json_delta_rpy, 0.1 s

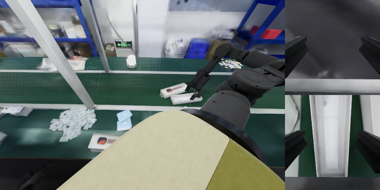R 228 -633 52, 9 13 -99, 82 -57 0, 75. L 588 402 -173, 72 0 -69, 2 -100 3, 78. Base. Head -42 49. Camera 101 -42 609, 49 -44 -75, -67 -74 0

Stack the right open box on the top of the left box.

{"right": {"position": {"x": 0.9, "y": 2.3, "z": -3.8}, "grip": 1.00}}
